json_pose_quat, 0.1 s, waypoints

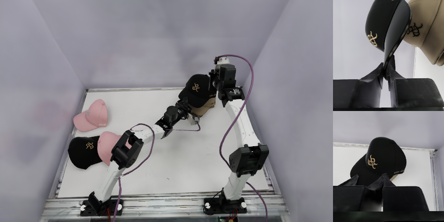R 542 -258 319, 90 8 -44, 9 -100 0, 0. L 537 -141 177, 72 -69 -3, -8 -4 -100, 6. Camera -92 -18 985, 56 0 -83, -2 -100 -1
{"right": {"position": [0.542, -0.258, 0.319], "rotation": [0.026, -0.846, -0.037, -0.531], "gripper": 0.000}, "left": {"position": [0.537, -0.141, 0.177], "rotation": [0.243, -0.309, 0.649, -0.652], "gripper": 0.006}}

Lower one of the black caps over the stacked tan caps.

{"right": {"position": [0.551, -0.260, 0.309], "rotation": [0.025, -0.845, -0.044, -0.532]}, "left": {"position": [0.540, -0.144, 0.166], "rotation": [0.245, -0.311, 0.648, -0.651], "gripper": 0.000}}
